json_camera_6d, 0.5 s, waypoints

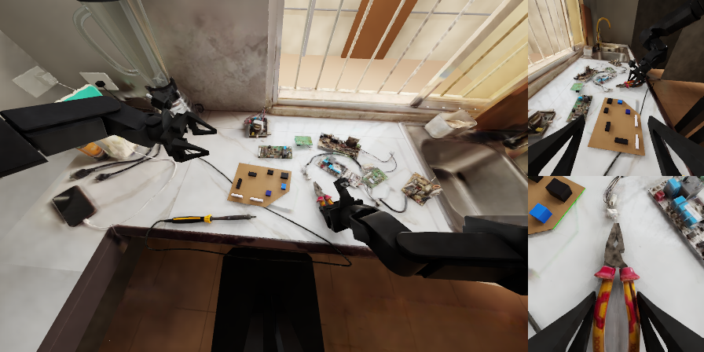R 213 103 485, -17 -6 98, 95 -28 14, 51. L -148 -94 395, 98 16 13, -6 83 -56, 79. Base. Camera 492, 0 -50 -87
{"right": {"position": [0.213, 0.103, 0.485], "rotation": [-0.268, -0.958, -0.099, 0.949, -0.281, 0.144], "gripper": 0.051}, "left": {"position": [-0.148, -0.094, 0.395], "rotation": [0.200, -0.539, -0.818, -0.063, 0.826, -0.560], "gripper": 0.079}, "base": [0.000, 0.000, 0.000]}

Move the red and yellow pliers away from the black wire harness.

{"right": {"position": [0.210, 0.104, 0.489], "rotation": [-0.265, -0.959, -0.102, 0.949, -0.278, 0.149], "gripper": 0.038}, "left": {"position": [-0.148, -0.093, 0.395], "rotation": [0.201, -0.539, -0.818, -0.064, 0.826, -0.560], "gripper": 0.080}, "base": [0.000, 0.000, 0.000]}
